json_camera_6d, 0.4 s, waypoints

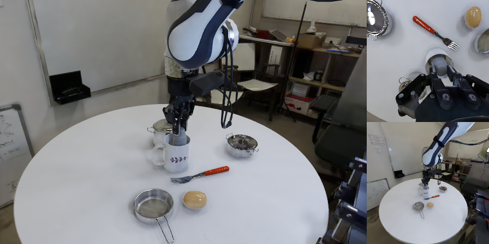R -10 21 727, -2 89 45, -58 36 -73, 31. Camera 489, 5 -89 -46
{"arm": {"position": [-0.010, 0.021, 0.727], "rotation": [0.817, 0.278, -0.505, -0.576, 0.360, -0.734], "gripper": 0.031}}

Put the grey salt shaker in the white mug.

{"arm": {"position": [-0.018, 0.052, 0.747], "rotation": [0.817, 0.300, -0.493, -0.575, 0.352, -0.738], "gripper": 0.000}}
